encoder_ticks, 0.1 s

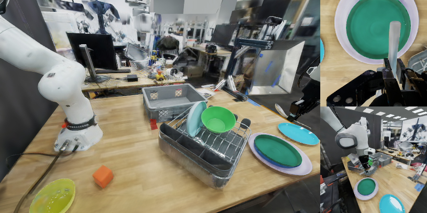R joints -12 1 0 -148 11 152 -23, 444 -89 206, 5 6 -100, -2 100 6, 14. Camera 187 577 536, 80 -24 -55, -27 -96 2
1907,2064,2051,364,2168,3776,1787,14

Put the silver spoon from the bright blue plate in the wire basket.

1940,2042,2084,350,2161,3771,1820,0
